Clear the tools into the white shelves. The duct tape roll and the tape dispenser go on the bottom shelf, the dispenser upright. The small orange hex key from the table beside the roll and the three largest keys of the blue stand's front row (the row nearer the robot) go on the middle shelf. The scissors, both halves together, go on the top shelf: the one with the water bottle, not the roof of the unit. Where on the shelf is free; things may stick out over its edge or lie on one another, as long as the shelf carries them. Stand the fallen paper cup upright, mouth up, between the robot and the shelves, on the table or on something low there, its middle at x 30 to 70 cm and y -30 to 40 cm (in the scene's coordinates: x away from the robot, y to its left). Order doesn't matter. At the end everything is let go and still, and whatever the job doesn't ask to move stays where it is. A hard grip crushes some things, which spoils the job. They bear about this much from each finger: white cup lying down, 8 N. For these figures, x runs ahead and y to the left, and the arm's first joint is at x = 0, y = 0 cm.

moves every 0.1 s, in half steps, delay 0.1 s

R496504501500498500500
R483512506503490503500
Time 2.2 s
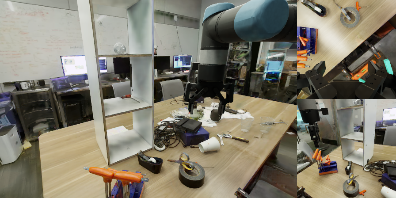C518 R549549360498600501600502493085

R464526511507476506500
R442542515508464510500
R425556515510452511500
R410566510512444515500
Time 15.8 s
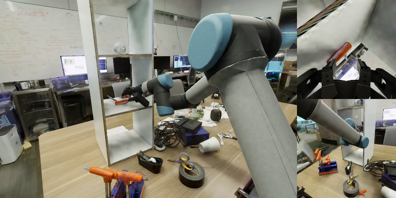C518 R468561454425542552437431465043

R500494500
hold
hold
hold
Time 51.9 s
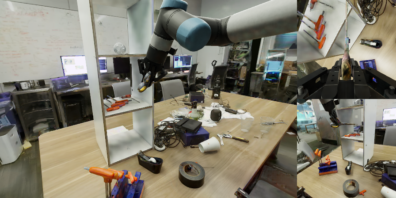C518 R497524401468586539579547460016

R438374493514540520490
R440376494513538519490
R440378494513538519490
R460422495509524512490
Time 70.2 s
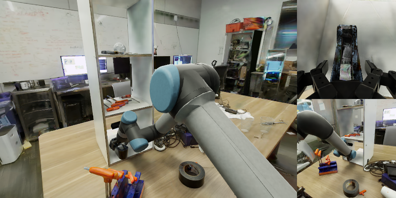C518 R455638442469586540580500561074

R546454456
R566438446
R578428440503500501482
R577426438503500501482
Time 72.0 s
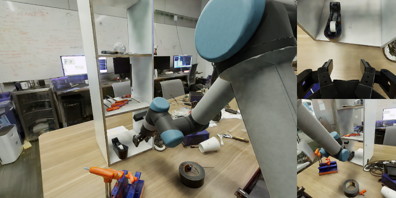C518 R496616416469587538576499565056

R653566476493482494500
R660566461494480496500
R658560444495478498500
R649552431498478501500
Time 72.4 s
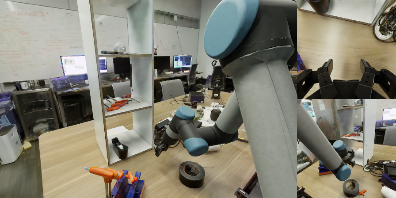C518 R525628410468590530568500574056

R633542421501478504500
R614530416502480506500
R591518416505482507500
R570508423505486509500
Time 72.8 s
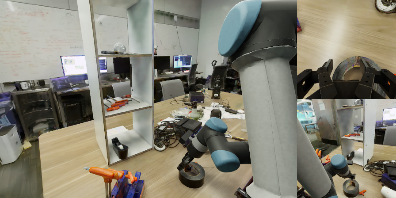C518 R546635395461589526558501582056

R549502435507488508500
R533498452507492506500
R519498470505494502500
R509498488
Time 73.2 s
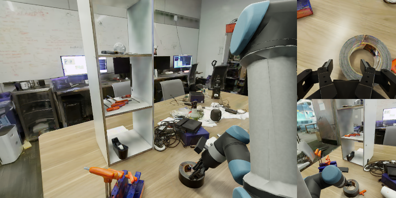C518 R554635385456586527553500585056

hold
hold
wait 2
R494510507
R480538516
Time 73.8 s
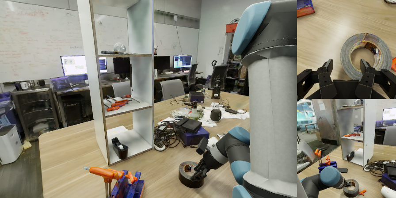C518 R554635385456586527552500585056

R465566521
R466566517
R481538507
R494512500
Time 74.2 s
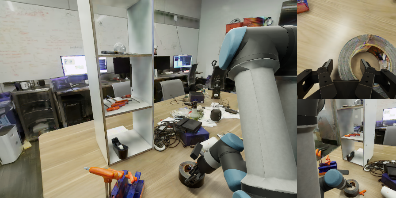C518 R549645388456586527552500585056

R499504498
hold
hold
R500502500498500501460
R500502500498500501460
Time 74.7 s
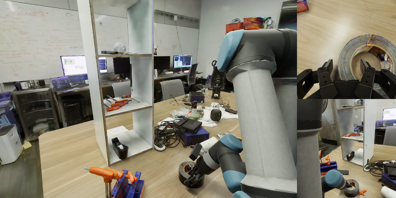C518 R549645388456586527552500585054

R500500500500500500460
R500500500500500500461
R500500500500500500472
R499500498500500500472
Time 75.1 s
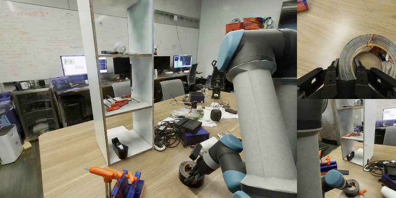C518 R549645388456586527552500585028

R500500500500500500472
R500500500
hold
R500508500
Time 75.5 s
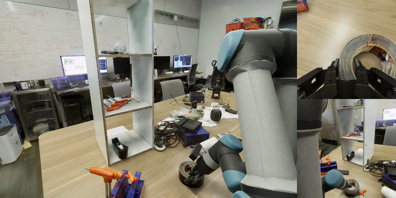C518 R549645388456586527552500585028

R500508500
R500506500
R502510499
R502510499
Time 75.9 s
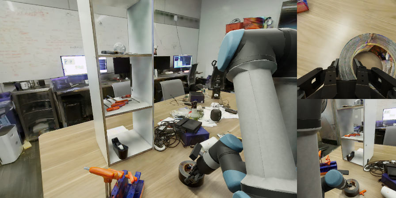C518 R548646388456586527552500585029

hold
R502506499
hold
hold
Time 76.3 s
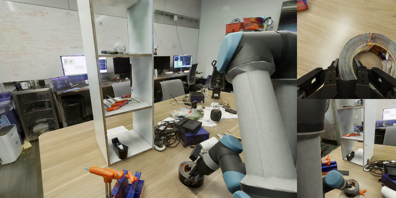C518 R549646388456586527552500585028

R500488500
R500474500
R485456505500496500490
R471448513500490500490
R449444523502482499490
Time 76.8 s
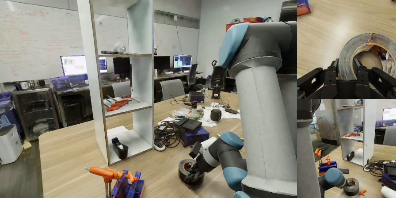C518 R546640389455586525550501587028

R438442529502478499490
R454462521502484499490
R480480509502492499490
hold
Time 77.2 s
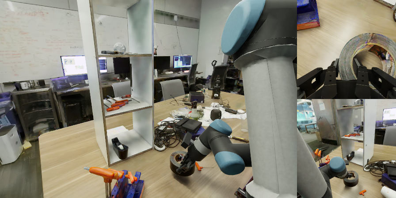C518 R539633392453586521542500591028

hold
hold
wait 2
R486500514
R449506546
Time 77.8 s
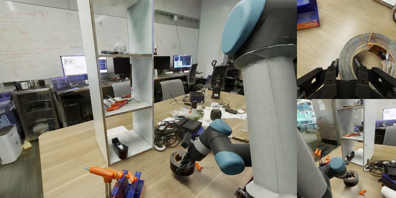C518 R538633393454586521541500591028

R396512583
R344518602
R311520595
R313518571
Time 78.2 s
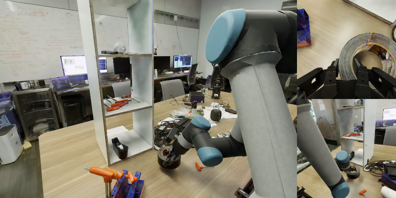C518 R514635409453586522541499591028

R363514539
R435508513
R483506500
R499506498
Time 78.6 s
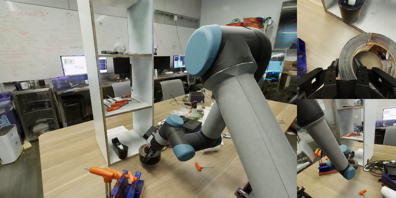C518 R497636414453586522541499591028

R500506500
R502504499
R502504499
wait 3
R491502516
R469504556
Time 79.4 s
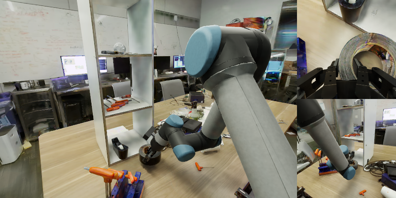C518 R497636414453586522541499591028

R440504603
R417502635
R408500638
R415498618
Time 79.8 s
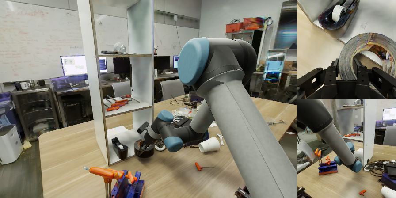C518 R484637436453586522541499591028

R441498577
R472500534
R491502505
R497502497
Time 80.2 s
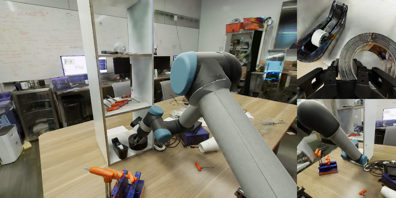C518 R477636446453586522541499591028

R497502497
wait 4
R500508500
R500522500
R500530500
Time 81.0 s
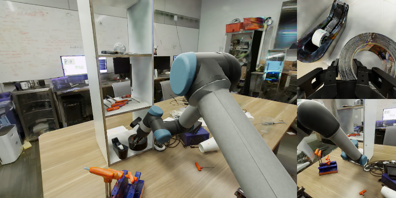C518 R477638445454586521541500591028

R501520502
R499506503
hold
hold
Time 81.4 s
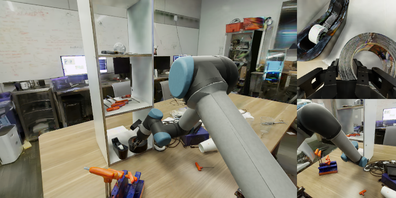C518 R477641445454586521541500591028

hold
R501498502498500501516
R501498502498500501516
R500498500500500500516
R500498500501500502510
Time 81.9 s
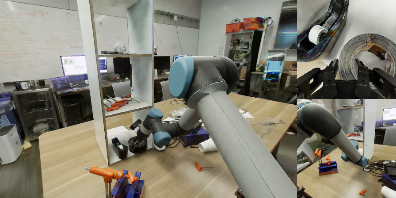C518 R477641446453586521541500591044

hold
R502498499
R511486496
R518470491
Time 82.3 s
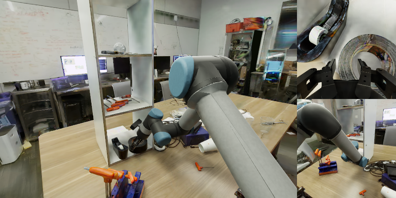C518 R477640445453586521541500591044

R524456489
R524454489
R540448475
R554440457
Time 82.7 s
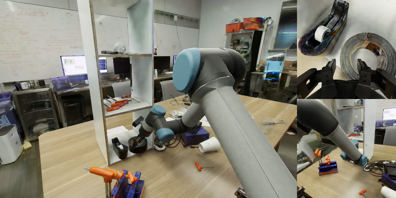C518 R482633443453586521541501591044

R567434444
R566434446
R541456468
R517478487
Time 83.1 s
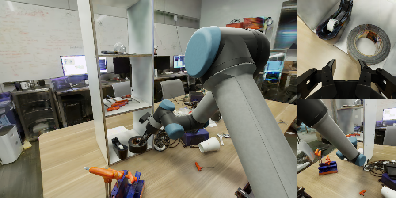C518 R493623433453586521541501591044

R500494500
hold
hold
R500496500
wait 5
R513504502499506498500
R549516506494520496500
R600532506486538492500
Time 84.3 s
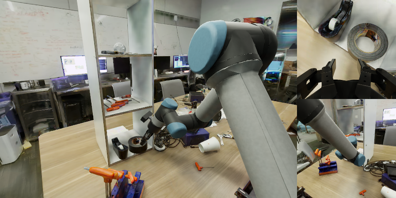C518 R495623434454586522545501590044

R648546503481558488500
R683554495477572485500
R704556481477582483500
R713554465477586485500
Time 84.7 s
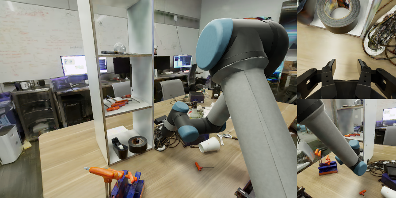C518 R526632433472593525577506564044

R705548449479586484500
R687540440482582485500
R659530440484572487500
R621522447490556489500
